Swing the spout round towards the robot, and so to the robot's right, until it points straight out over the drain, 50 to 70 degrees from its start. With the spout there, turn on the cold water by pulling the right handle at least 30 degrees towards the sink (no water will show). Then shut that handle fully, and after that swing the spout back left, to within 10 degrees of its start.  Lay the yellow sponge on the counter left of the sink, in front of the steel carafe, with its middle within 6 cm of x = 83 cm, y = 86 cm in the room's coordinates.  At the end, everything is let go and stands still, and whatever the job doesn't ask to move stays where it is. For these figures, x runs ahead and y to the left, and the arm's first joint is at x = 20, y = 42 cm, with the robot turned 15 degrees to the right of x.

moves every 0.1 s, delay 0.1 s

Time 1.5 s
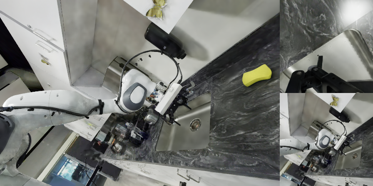C509 R478595377494600503406495467088e412462308

R591548510499474495500
R595541511499478496500
R597536512499481497500
R599529513500485498500
R599524515500487499500
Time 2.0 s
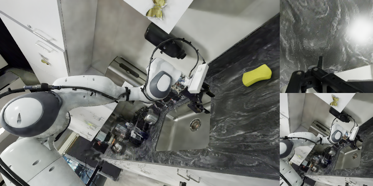C509 R505609379499600500418499443088e428472325

R596518515500490501500
R594513515500493502500
R586508515501495502500
R579506515501497502500
R565505514502497502500
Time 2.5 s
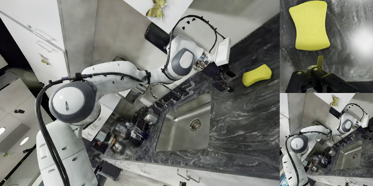C509 R538614381502600498425500434088e446489333

R555504514502497503500
R541503513502498503500
R531502512502498502500
R520501510502498502500
R512500509502499502500
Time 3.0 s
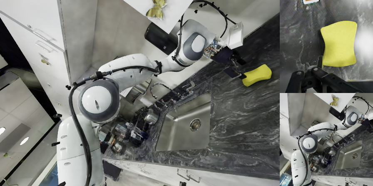C509 R555615384502600498426500433088e456503335

R507499507502499502500
R505498506502499502500
R504498505502499502500
R503498504502499502500
R503499503
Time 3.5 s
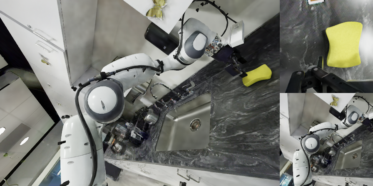C509 R558616385501600498427500432088e457506335

R502500502
hold
hold
hold
hold
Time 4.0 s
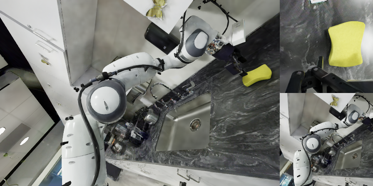C509 R558616386500600500427500432088e459507335

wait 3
R502503497
R504508495500499500500
R506522493
R508534493500498500500
R507542496
R508545500
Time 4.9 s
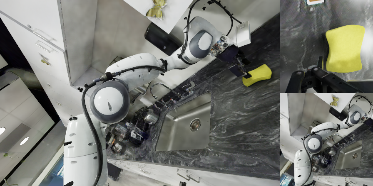C509 R558621383498600499428498431088e460510335

R509536503502499497500
R509526505502500497500
R509514505502500497500
R509505505502500497500
R509501504502500497460
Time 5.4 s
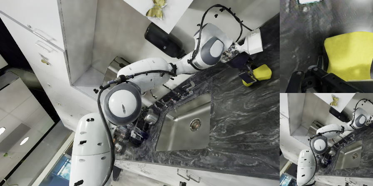C509 R558632383497600498428497430088e462517336

R508500504502500497460
R506501503501500497460
R505502502501500497460
R503503501501500498460
R501503500500500499460
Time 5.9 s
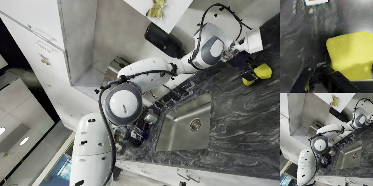C509 R560632384499600500428499430066e463518335

R499502500500500500460
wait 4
R499495499
R499490499
R499476499
R499463499
R498454499
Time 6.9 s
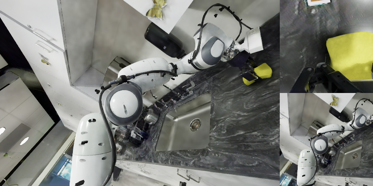C509 R561632384500600500428500430066e463518336

R495451497
R491459494498500503490
R489469492497500503490
R488480491497500503490
R488488490497500503490
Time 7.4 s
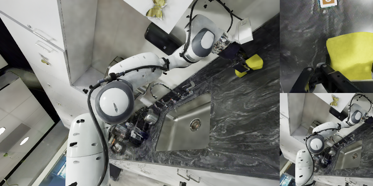C509 R563619387502600503428504430066e461512334

R487492490497500503490
R488492490497500503490
R489492491497500503490
R489491491497500503490
R491491492497500502490
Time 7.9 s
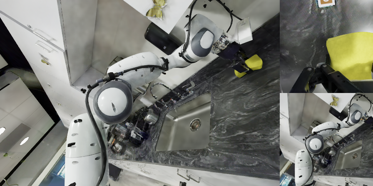C509 R563618386502600502428503430066e461511334

R493493494
R496496496
R498499498
hold
R501503501
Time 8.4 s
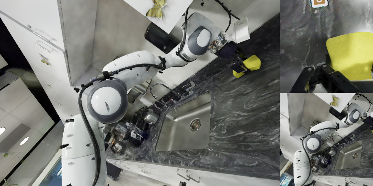C509 R560615384500600500429500430066e460508333

R501502502
R502501502
R502501501
R503501500
R503501500
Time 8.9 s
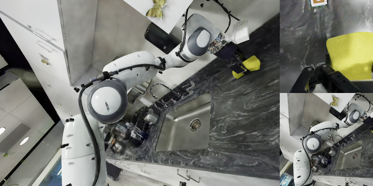C509 R560616384499600500429500430066e460508334

R503501500
R503501500
R503501500
R503501501
R502501501
R502501502
R502501501
R502501501
R502501501
R502501501
R503501501
R498501504
R492500506500501500490
R477500514500503500490
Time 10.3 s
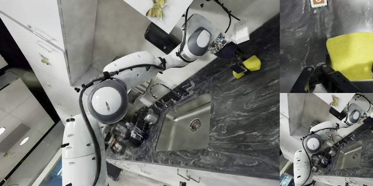C509 R560616384500600500428499430066e460508334

R464500519500504500490
R443499527500506500490
R426495531500508500490
R413492533500508500490
R406489532500508501490
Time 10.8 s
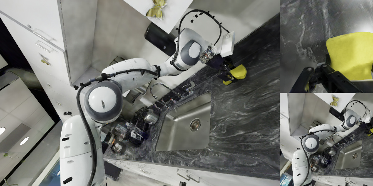C509 R547618396500600500424500435066e453504339

R403489529500508501490
R403489526500508501490
R404490525500508500490
R405491525500507500490
R406491526500507500490
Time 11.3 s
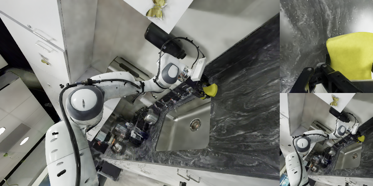C509 R515617412500600499417500443066e439492343

R406492527501506500490
R407492528501506500490
R408492528501505501490
R409492529500505501490
R411492529500505500490
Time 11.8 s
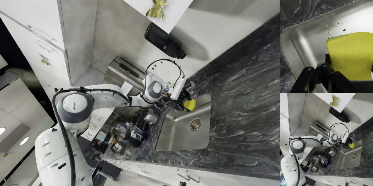C509 R482617426500600499413500450066e425486347

R412493529501505500490
R413494530501505500490
R413494529501505500490
R415494530500505500490
R416494531500505500490
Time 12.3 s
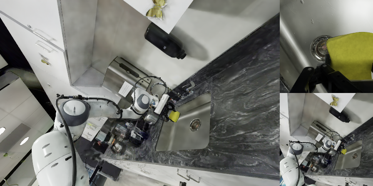C509 R449616441500600500410500456066e413484350

R417494533500505500490
R418495535500506501490
R419498536499506501490
R420500537498507501490
R421501538497507501490
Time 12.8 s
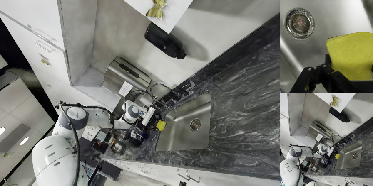C509 R416614455500600503407501463066e401486354

R421501539497507501490
R421502540497508500490
R424502539497508500490
R427502538497508500490
R436506534497507500490
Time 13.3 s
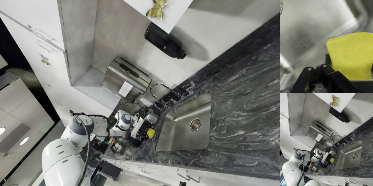C509 R385613469500600503404501473066e390495360

R445510531497507500490
R457522526497505500490
R466531522497503500490
R475537517497502500490
R480539513497501501490
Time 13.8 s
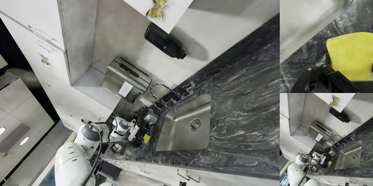C509 R365619478501600502402501480066e382508367

R487532509
R491524506
R495515503
R496509501
R497503499
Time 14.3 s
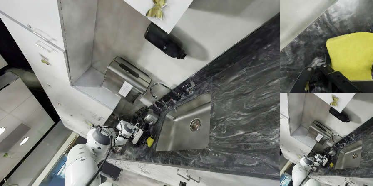C509 R361631481501600502402501480066e380520371

R497500497
R497499496
R497499496
R497499495
R498499495
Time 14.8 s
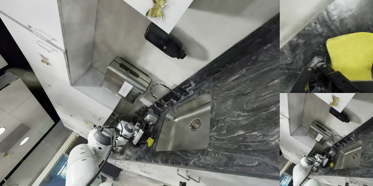C509 R361631482501600502402501480066e380522371

R498500496
R499500497
hold
hold
hold
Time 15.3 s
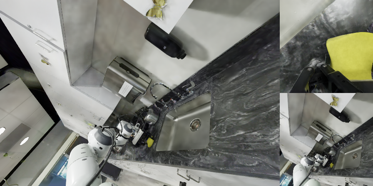C509 R360631481500600500402500481066e381522371

hold
hold
hold
R501500500500500499522
R500500500500500499522
R500500500500500500522
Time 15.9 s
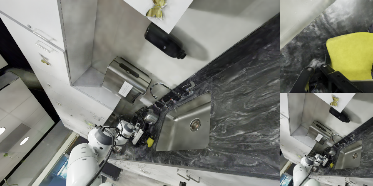C509 R360631481500600499402500481069e381522371

R500500500500500500515
R500499501501500500507
hold
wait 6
R500494501
R500489500
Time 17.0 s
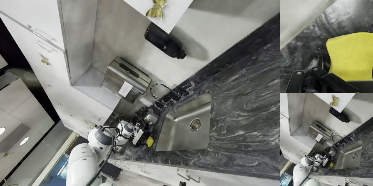C509 R360631481500600500402500480088e381522371

R500473499
R501460498
R509452495501501500482
R517449490502502501482
R534456485506504502485
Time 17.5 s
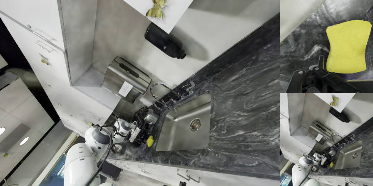C509 R360621484499600504402500481080e382517370

R548464482510505503495
R566470480515507503500
R577474476519507504500
R583474473522508504500
R585473470523508504500
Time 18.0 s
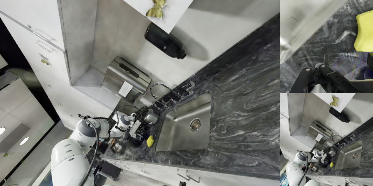C509 R381608488497597524401500490070e390500363

R584472469524508502500
R581471470525508501500
R579471472525508500500
R578471474525508499500
R577472477524508497500
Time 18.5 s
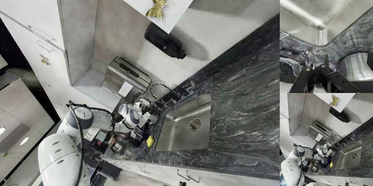C509 R415598486500583556400498503070e405488355

R577473479524508496500
R567477486521507495500
R558481494518506494500
R543487509514504495500
R531490522511502496500
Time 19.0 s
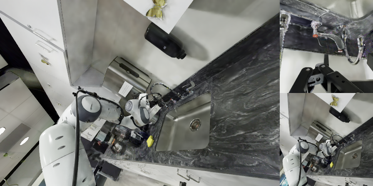C509 R445587483511563577401498515070e424488350

R518492536508500497500
R513493545505499497500
R508496548503499498500
R505500548
R505503539
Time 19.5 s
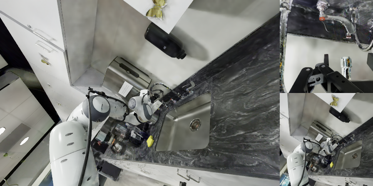C509 R450582494513556582401498517070e427494353

R505505531
R505506520
R505507512
R504507507
R504506504
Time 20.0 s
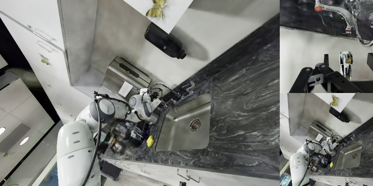C509 R450582502513555582401498517070e425499358

R502505503
R501503502
hold
hold
hold
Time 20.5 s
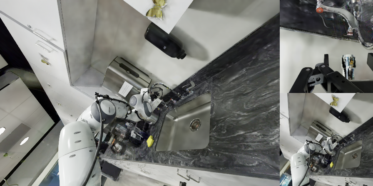C509 R451583503513556582401500516070e424501359

hold
hold
R500500499500500500460
R500500499500500500460
R500500499500500500460
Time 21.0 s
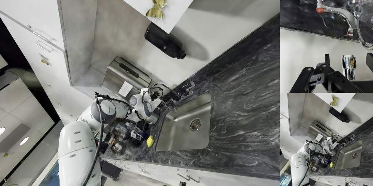C509 R451583503513556582401500516062e424501359

R500500499500500500460
R500500499500500500460
R500500499500500500461
R500500499500500500471
R497500500500500500479
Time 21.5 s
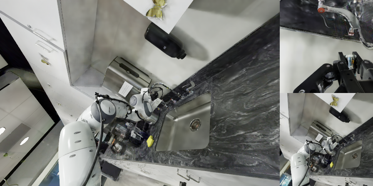C509 R452583503514556581401500517020e425501359

R497500500500500500479
R497500500500500500479
R497500500
R497500499
R497500499
R497500499
R498499494
R498499489
R498499480
R497499471
R497499462499501500490
R497500457
R499499453
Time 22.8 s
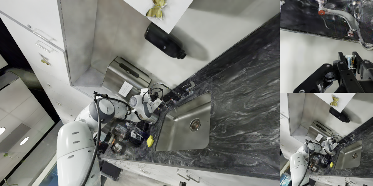C509 R452583501514556582401500517021e425499358

R500499452498501500490
R503499451498501500490
R505499451498502500490
R508499452
R510499453499502500490
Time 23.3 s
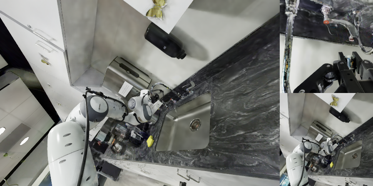C509 R452584489516558580402500519020e427492352

R513498454499503501490
R515498455499503501490
R519498456499504501490
R522498457499504500490
R526497459499505500490
